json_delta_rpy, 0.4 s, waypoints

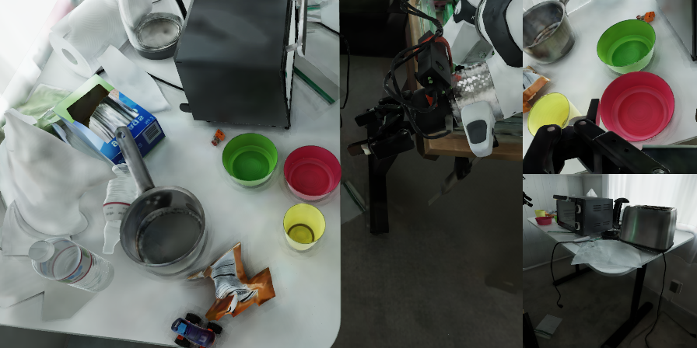R 430 -309 154, 4 -78 -62, -93 20 -31, 88. Camera 793 -419 663, -46 -8 -88, -13 99 -2

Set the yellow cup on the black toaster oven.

{"arm": {"position": {"x": 136.7, "y": -15.0, "z": -68.5}, "rotation": {"roll": -7.2, "pitch": 19.7, "yaw": 13.5}}}
